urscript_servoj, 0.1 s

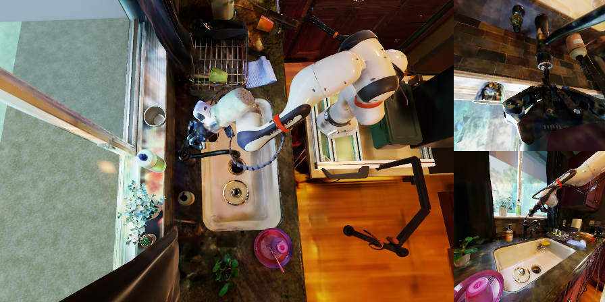R joints 18 13 -2 -113 20 169 -25, 731 204 303, 64 26 -72, -38 92 0, 1. Camera 569 446 1233, 0 -22 -98, -100 0 0
servoj([0.3193, 0.2210, -0.0349, -1.9644, 0.3473, 2.9514, -0.4444])
rq_move(253)

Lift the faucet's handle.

servoj([0.2887, 0.1160, -0.0255, -2.1132, 0.3970, 2.9831, -0.4917])
rq_move(254)
